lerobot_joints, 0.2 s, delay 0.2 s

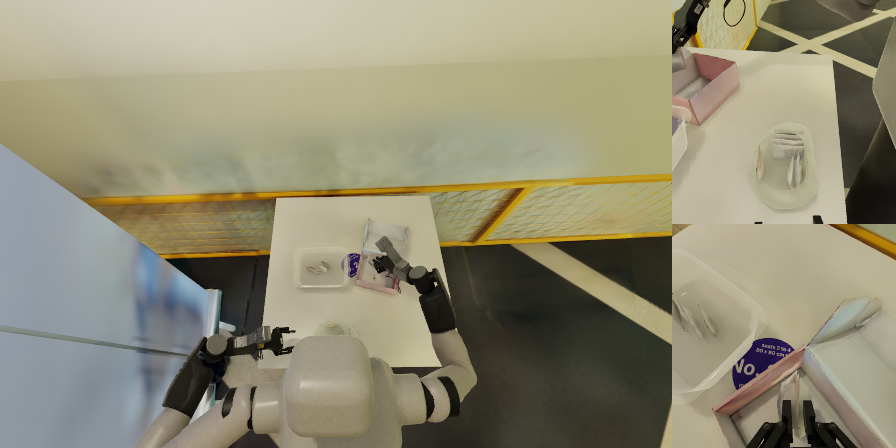R joints 8 34 -5 -117 9 67 39, 463 -173 156, 56 42 -72, 60 -80 0, 9. L joints 70 57 -36 -132 -26 -1 -57, 182 158 144, 12 -82 -56, -99 -15 0, 45. Camera 39 -3 1227, 49 -1 -87, -5 -100 -1
{"right_j1.pos": 8.3, "right_j2.pos": 34.4, "right_j3.pos": -5.4, "right_j4.pos": -116.7, "right_j5.pos": 8.7, "right_j6.pos": 67.4, "right_j7.pos": 39.2, "right_grip.pos": 13, "left_j1.pos": 70.1, "left_j2.pos": 56.8, "left_j3.pos": -35.6, "left_j4.pos": -132.0, "left_j5.pos": -26.5, "left_j6.pos": -1.3, "left_j7.pos": -57.5, "left_grip.pos": 64}

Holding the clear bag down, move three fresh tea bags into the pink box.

{"right_j1.pos": 4.1, "right_j2.pos": 31.2, "right_j3.pos": -7.7, "right_j4.pos": -110.1, "right_j5.pos": 6.5, "right_j6.pos": 57.7, "right_j7.pos": 36.1, "right_grip.pos": 0, "left_j1.pos": 70.1, "left_j2.pos": 56.8, "left_j3.pos": -35.6, "left_j4.pos": -132.0, "left_j5.pos": -26.5, "left_j6.pos": -1.3, "left_j7.pos": -57.5, "left_grip.pos": 63}
